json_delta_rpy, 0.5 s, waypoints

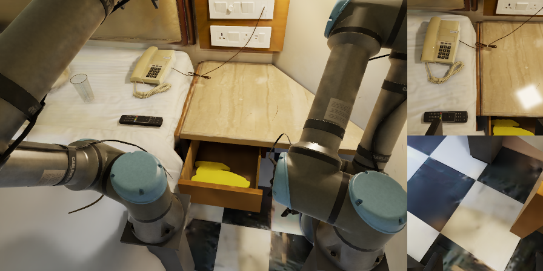R 198 -98 60, -31 41 -86, 86 51 -6, 88. L 373 312 709, 50 -1 -86, 0 -100 2, 88. Camera -328 2 1023, 65 17 -74, 17 -98 -8

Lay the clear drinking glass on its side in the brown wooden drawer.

{"right": {"position": {"x": 1.1, "y": -6.9, "z": 11.0}, "rotation": {"roll": -1.3, "pitch": 0.9, "yaw": -1.0}}, "left": {"position": {"x": 145.3, "y": 64.2, "z": -75.2}, "rotation": {"roll": -1.7, "pitch": -8.9, "yaw": 8.7}}}
